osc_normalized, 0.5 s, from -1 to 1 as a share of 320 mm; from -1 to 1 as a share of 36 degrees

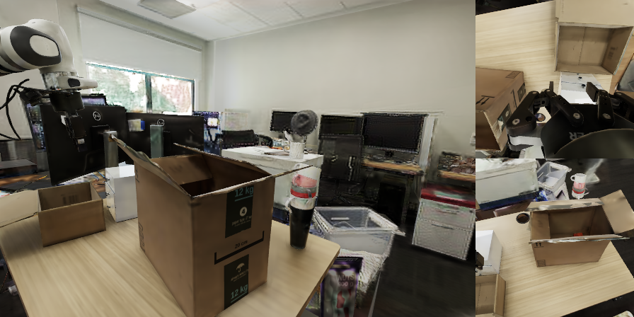R 427 202 272, 12 -9 -99, 22 97 -6, 66. Camera 129 -593 406, 81 56 -21, 57 -82 4

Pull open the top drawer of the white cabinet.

[0.100, 0.121, -0.105, 0.023, -0.127, -0.063, 0.15]
